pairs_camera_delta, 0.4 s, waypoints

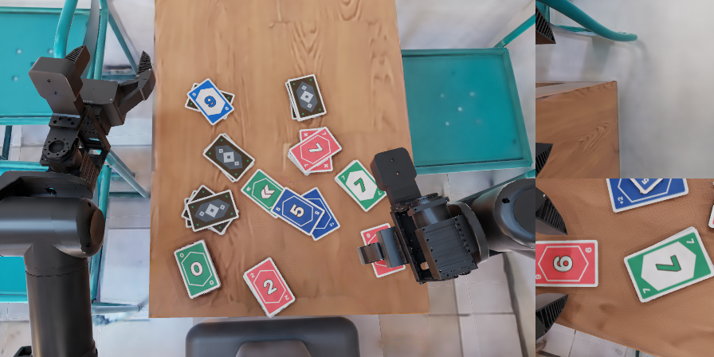R 201 117 717, 0 23 97, 96 -28 6, 61. L -248 -217 705, 11 -85 51, 99 11 -4, 94. Camera 750, 0 -24 -97

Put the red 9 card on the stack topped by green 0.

R: position x=+0 y=+7 z=+18 rotation rx=-0.4 ry=-0.1 rz=+0.0
